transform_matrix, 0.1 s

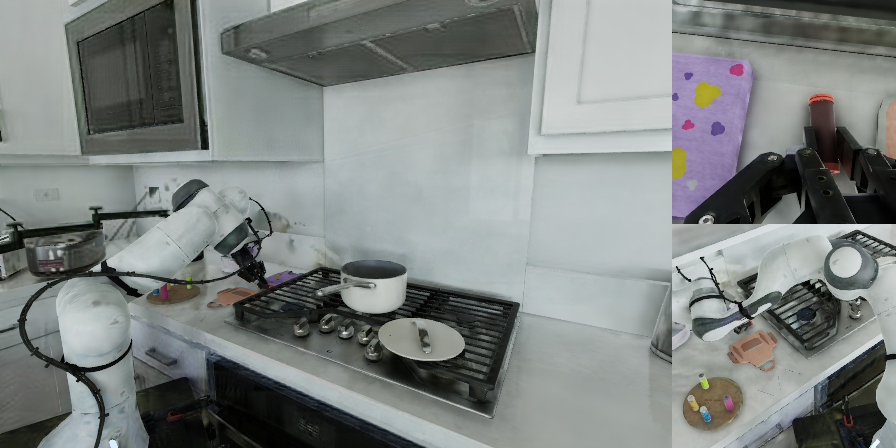R 399 -509 19, -56 -38 -73, -53 84 -3, 19. Camera -811 -56 465, 82 -54 -17, -55 -84 -1
matrix: -0.631 -0.534 -0.562 0.399 -0.376 0.845 -0.380 -0.509 0.678 -0.028 -0.734 0.019; gripper: 0.019

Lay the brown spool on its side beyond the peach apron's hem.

matrix: -0.621 -0.541 -0.567 0.406 -0.405 0.841 -0.359 -0.504 0.671 0.006 -0.741 0.019; gripper: 0.000
